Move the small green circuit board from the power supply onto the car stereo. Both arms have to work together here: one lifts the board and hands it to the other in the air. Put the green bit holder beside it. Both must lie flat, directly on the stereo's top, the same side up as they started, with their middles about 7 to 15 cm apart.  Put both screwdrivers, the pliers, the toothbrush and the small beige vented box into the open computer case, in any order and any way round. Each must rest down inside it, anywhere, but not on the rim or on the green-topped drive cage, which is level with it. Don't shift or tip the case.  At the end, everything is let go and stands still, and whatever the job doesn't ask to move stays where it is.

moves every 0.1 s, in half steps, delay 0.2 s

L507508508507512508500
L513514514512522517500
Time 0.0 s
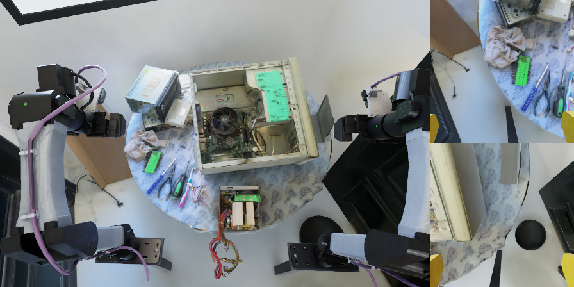C559 R597642341500589546600501499093 L421641348500589546600501498093

L517516519519532525492
L519504523527536531492
L515496526533538533492
L513494532535538535500
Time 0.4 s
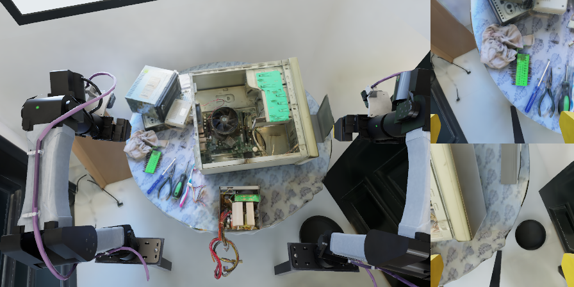C559 R597642341500589546600501499093 L424647350501588547599506487088

L512496536535538535494
L512496536535538535495
L513494538535538535493
L515492537537538534495
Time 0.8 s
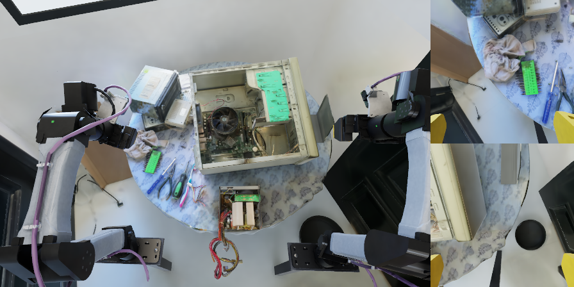C559 R597642341500589546600501499093 L428651352500583556593521469080

L515492539537538534493
L518492540539538533495
L519492542539536535493
L519492544541536534495
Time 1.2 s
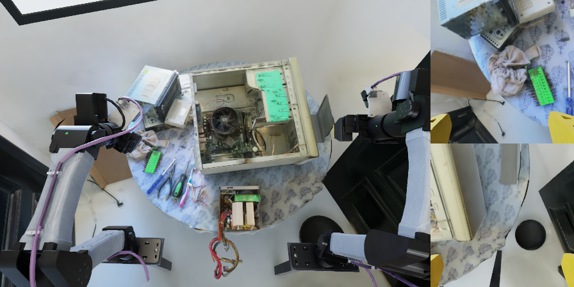C559 R597642341500589546600501499093 L431656355501577564581537455072

L519492544541536533493
L520492546543536532495
L524492547545538531494
L529492547545540531500
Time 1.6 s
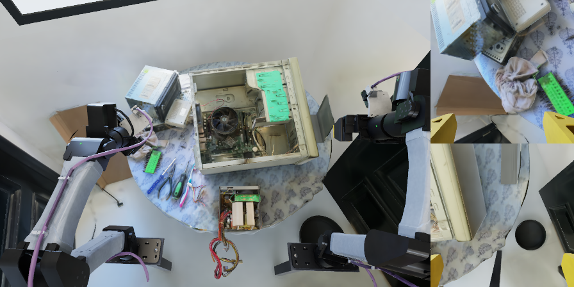C559 R597642341500589546600501499093 L435662359504569572565553446063

L532490550546540531495
L535490552548540528500
L540498554548540528495
L542506555547540526500
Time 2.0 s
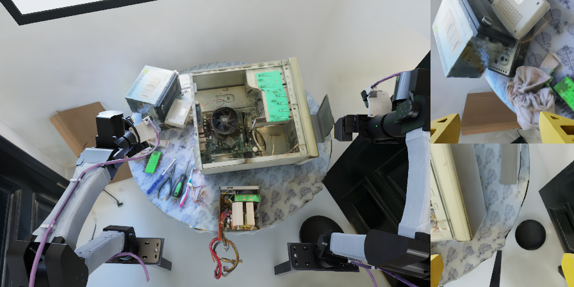C559 R597642341500589546600501499093 L438668363507561579545569443057

L545512558547540526495
L545510558548540524500
L545506558550540523500
L547502556550538523500
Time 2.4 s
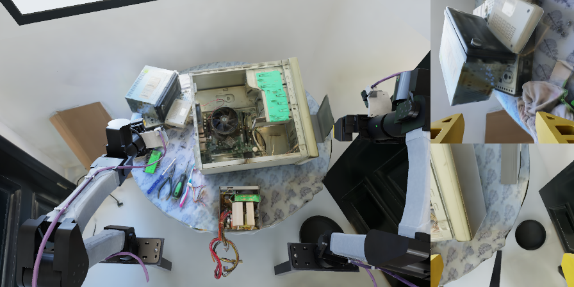C559 R597642341500589546600501499093 L442677369514551585525581447052

L545496552549536519494
L541488547548532515494
L537480540544528512500
L529470528537520509500
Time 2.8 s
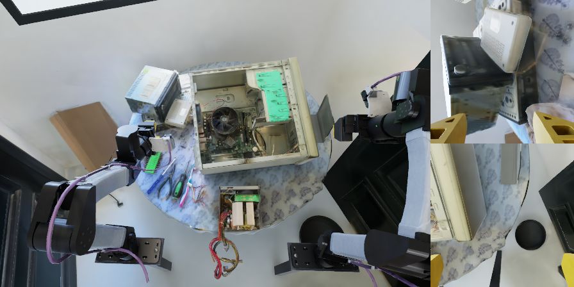C559 R597642341500589546600501499093 L447687375524542587508589455047

L524470521532518508500
L521476518527516505500
L522490516521516506500
L519496512519514506500
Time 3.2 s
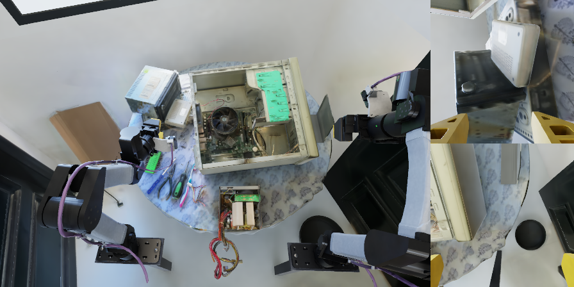C559 R597642341500589546600501499093 L450687380529533590499594466046

L518494511518512504500
L517492511518512504500
L517494511516512505500
L515492507514510504500
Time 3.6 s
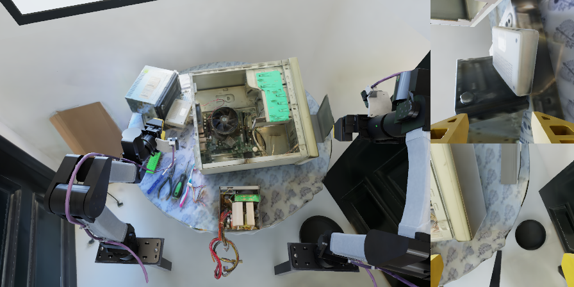C559 R597642341500589546600501499093 L451689381532529590495595471046

L513486506513508502500
L510482505513506500500
L510484503510506499500
L510488503508506499500
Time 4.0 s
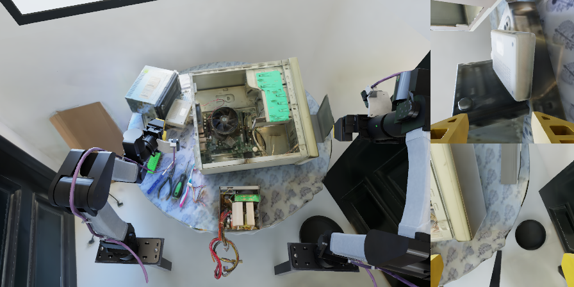C559 R597642341500589546600501499093 L452690382534527590492596474046

L509490501506506498500
L507492502504504499500
L504494501
L503496501
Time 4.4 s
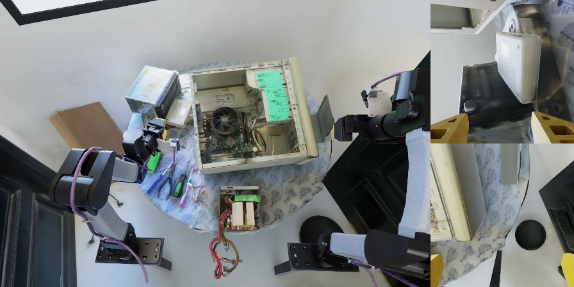C559 R597642341500589546600501499093 L453689382536525590492597476046

hold
hold
hold
L506522511504500499500
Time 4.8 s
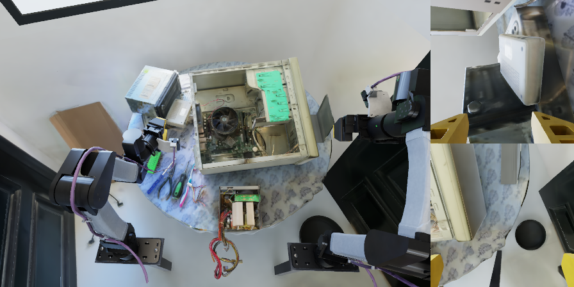C559 R597642341500589546600501499093 L453689382537524590492597478045

L513544519509500497500
L519556530511500496500
L520540540519498494500
L517498551526496491500
L512476555528494490500
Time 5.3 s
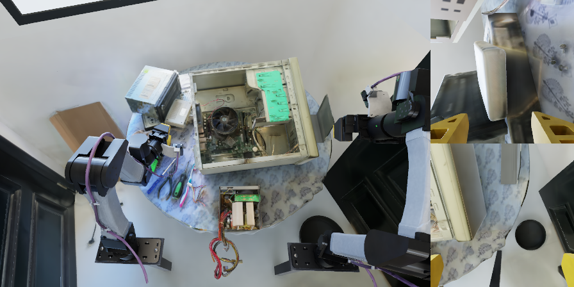C559 R597642341500589546600501499093 L456701383539527588491596475045

L509470552525494492500
L507476551518492492500
L506486549513492494500
L505494547510492492500
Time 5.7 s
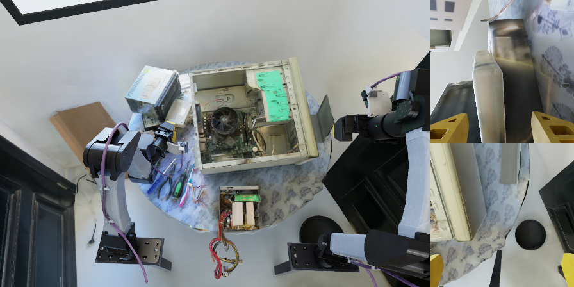C559 R597642341500589546600501499093 L460703390541517590493599485045

L499496534506490494500
L493496522502490495500
L489494512501490496500
L489492512501492496500
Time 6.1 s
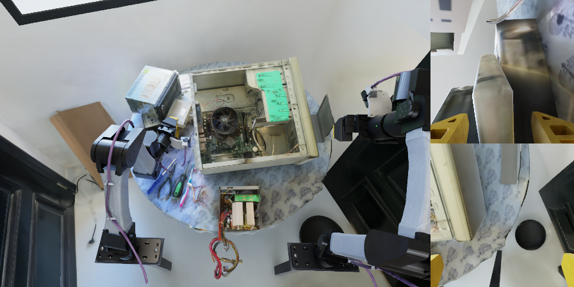C559 R597642341500589546600501499093 L462703395541512590494599489045

L491492511501492496492
L491492511501492496492
L491492510501492497484
L494496506501494497484
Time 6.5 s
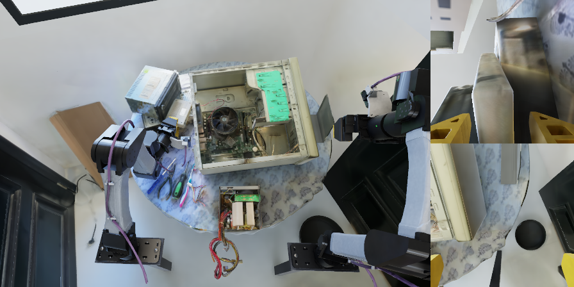C559 R597642341500589546600501499093 L462702396540512591495599489040

L497498503502498499484
L499500503500498500484
L498502501500500500492
L498502501500500500492
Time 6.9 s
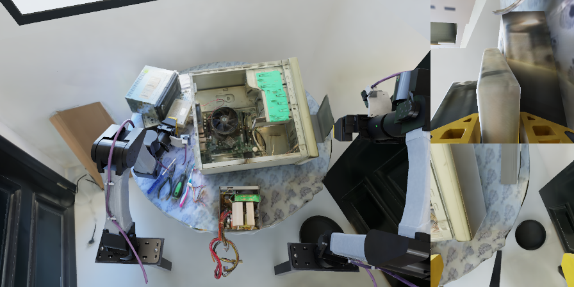C559 R597642341500589546600501499093 L461702397538510592497599490026

L498490488495500504492
L499478477489500506490
L497462461484500508490
L494448445480500509490
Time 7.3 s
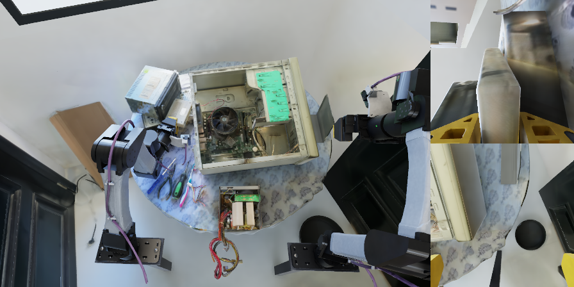C559 R597642341500589546600501499093 L461701397538511592497599490025

L494442439477502512490
L493436437477502512490
L493428441479504512490
L492430446479506512490
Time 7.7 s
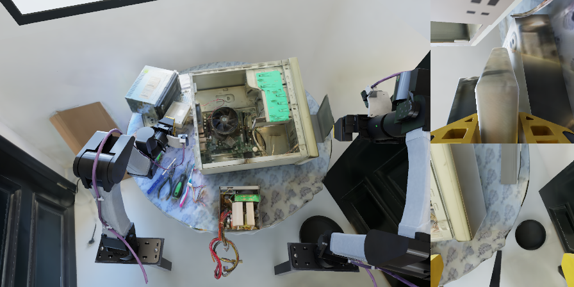C559 R597642341500589546600501499093 L460693390537520591495598481024

L491438450479508512490
L493442454477508512490
L495428461479510512490
L493408467482510510490
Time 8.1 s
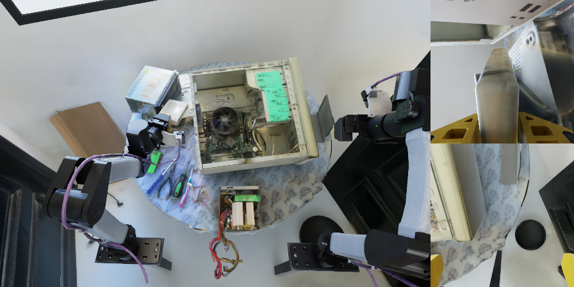C559 R597642341500589546600501499093 L458681384536529589491596473024

L490396465486512509490
L490396459484512510490
L492400452482514508490
L495398447480516509490
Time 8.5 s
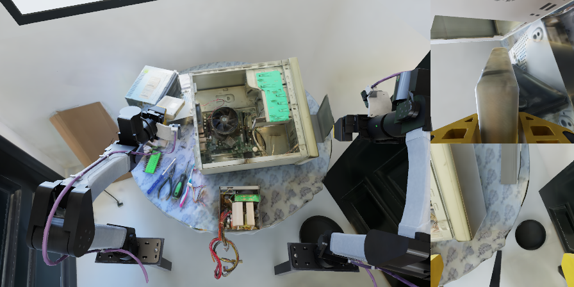C559 R597642341500589546600501499093 L456668381535538586486593465024

L495402447481516506490
L496406444481516506490
L500440449487514505490
L503468454491512503490
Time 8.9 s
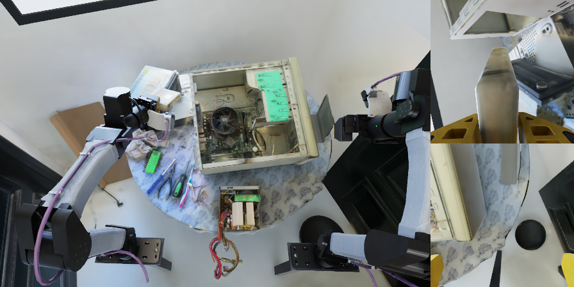C559 R597642341500589546600501499093 L454652379535546582482589458024

L506488462494512500490
L507482470499512498490
L507470477506510498490
L508466480508510497490
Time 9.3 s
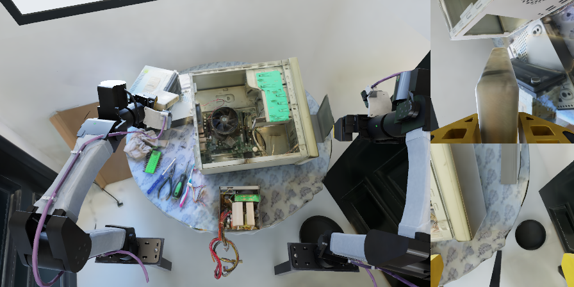C559 R597642341500589546600501499093 L454650375535553577479585451024

L507466483509508497490
L505470490508506497490
L503480497506504498490
L500492500
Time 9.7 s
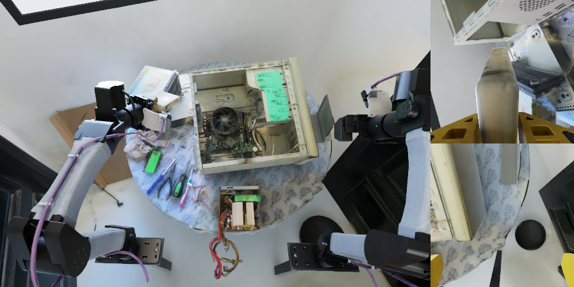C559 R597642341500589546600501499093 L454648373538552577478586453024

hold
hold
hold
hold
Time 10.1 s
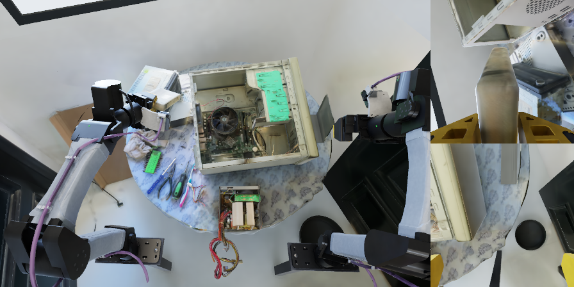C559 R597642341500589546600501499093 L455646372539550577478587455024

L519492483499492496490
L540482463496486493490
L538482462496484493490
L539480455495478491490
L531484455492470490490
L534484452490464491490
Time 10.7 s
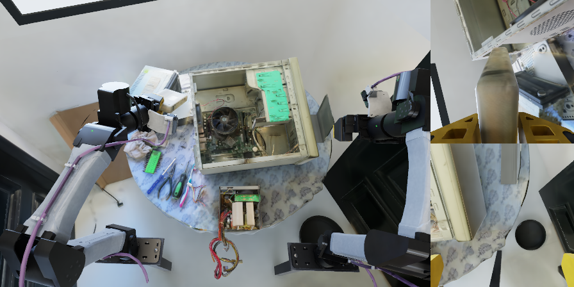C559 R597642341500589546600501499093 L462642367541548577480588456024

L539476448492464488490
L534470452492460488490
L524470458494458489490
L527476461492458490490
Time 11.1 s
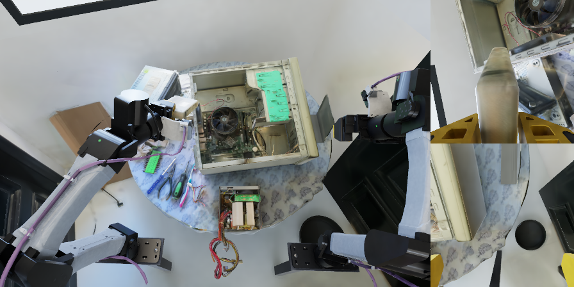C559 R597642341500589546600501499093 L473639357538550578487586451024

L530484464489458491490
L538490468484460491490
L550506479477464493490
L554522484471468495490
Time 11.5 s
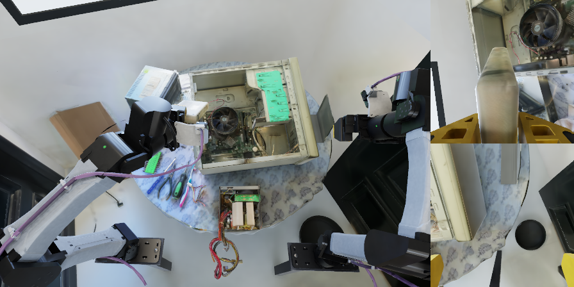C559 R597642341500589546600501499093 L482631348535549580498585448024

L558528484470472498490
L562536489465480497490
L567540492463486498490
L556542498466490499490
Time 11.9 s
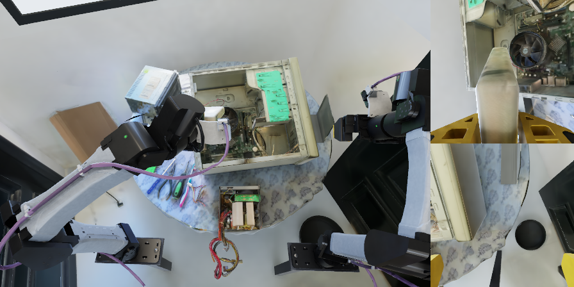C559 R597642341500589546600501499093 L495630344533558574507577437024

L562556496462494500490
L570566493456500500490
L559562494463500502490
L556578496459500503490
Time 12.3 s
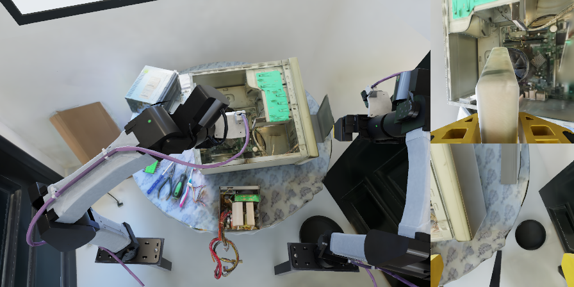C559 R597642341500589546600501499093 L505632344535567565512566426024

L550590498456498507490
L542580500460498507490
L532594508459496510490
L521604512458494512490
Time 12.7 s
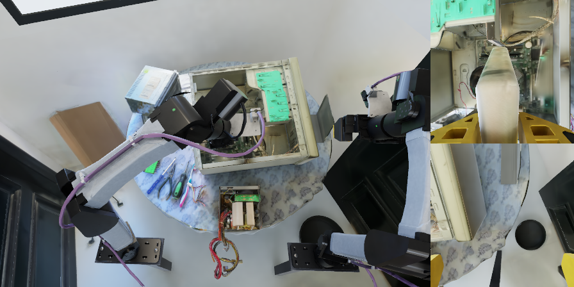C559 R597642341500589546600501499093 L515638343539577551510552415024

L517602513460494514490
L519610512459494516490
L520616508457494517490
L517612507459494516490
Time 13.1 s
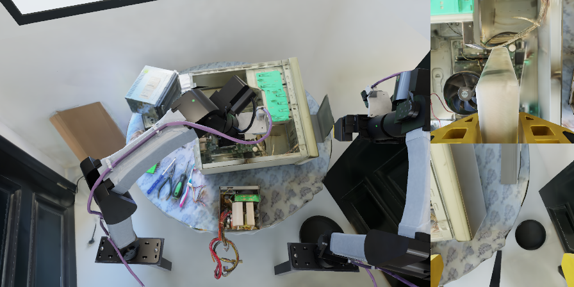C559 R597642341500589546600501499093 L519649347537585538511537408024

L515618506458496519490
L514618504458496521490
L511614502461496522490
L502592493469496519490
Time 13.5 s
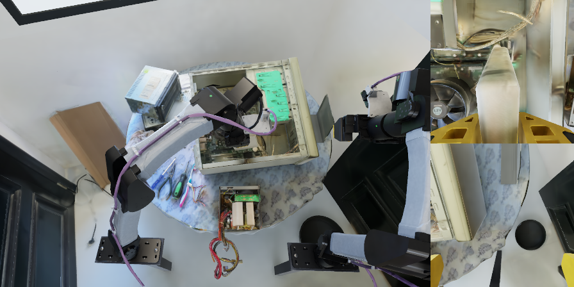C559 R597642341500589546600501499093 L524661350534591525510522403024

L494584489471496520490
L492574488473498520490
L495576491475496519490
L490576489476496521490
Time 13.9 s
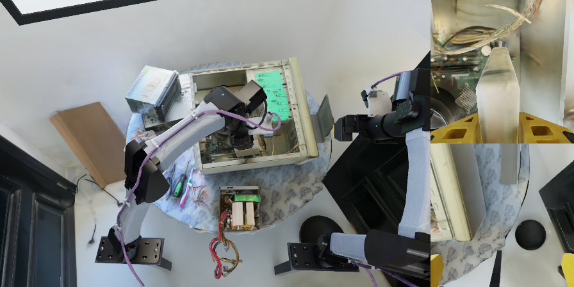C559 R597642341500589546600501499093 L527670352531594515510513401024

L484576484476498521490
L485568486479498520490
L485564486481498519490
L485564488481498519490
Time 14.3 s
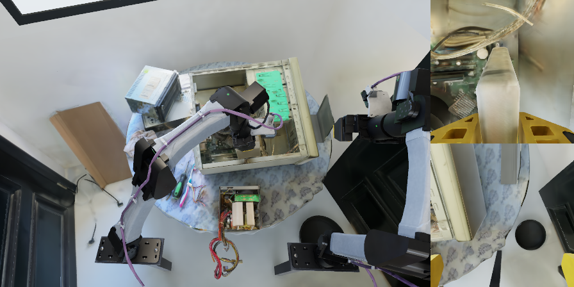C559 R597642341500589546600501499093 L528674352529595511509508401024

L485566486479498520490
L485568486479498520490
L482566485479498520490
L480560484481498519490
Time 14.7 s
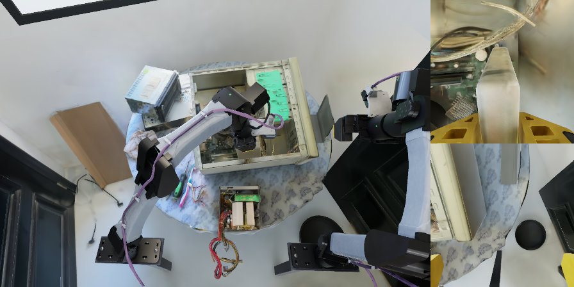C559 R597642341500589546600501499093 L529677353529595509509507401024

L479554482483498518490
L479550482485498518490
L479550482485498518490
L479550482483498518490
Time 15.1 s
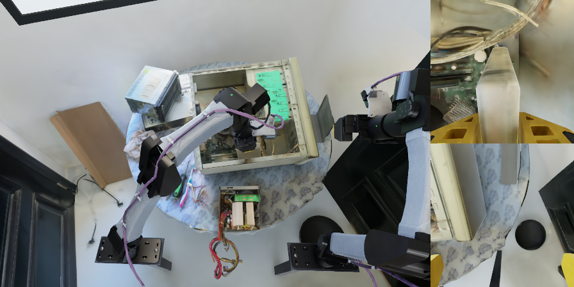C559 R597642341500589546600501499093 L529678354528596508510506401024

L478550480483498518490
L481546481485498518490
L485532486489498512490
L490514491494498506490
L492508494
